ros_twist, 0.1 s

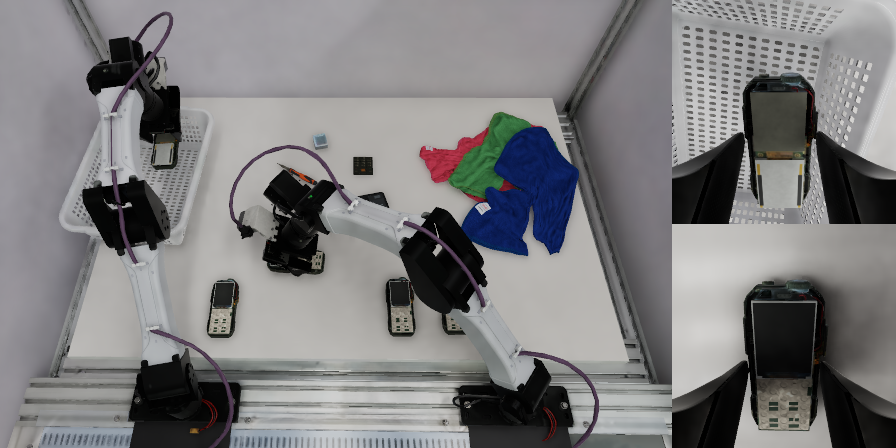R 294 115 20, 0 43 -90, 100 -8 -4, 56. L 536 408 139, 45 4 -89, 9 -100 -1, 56. Camera -171 11 964, 50 2 -86, 1 -100 -1

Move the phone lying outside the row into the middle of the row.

right_twist: {linear: {x: -0.077, y: -0.109, z: 0.025}, angular: {x: -0.28, y: 0.20, z: -1.48}}
right_gripper: {position: 0.040}
left_twist: {linear: {x: -0.064, y: -0.074, z: 0.052}, angular: {x: -0.18, y: 0.12, z: 0.48}}
left_gripper: {position: 0.040}
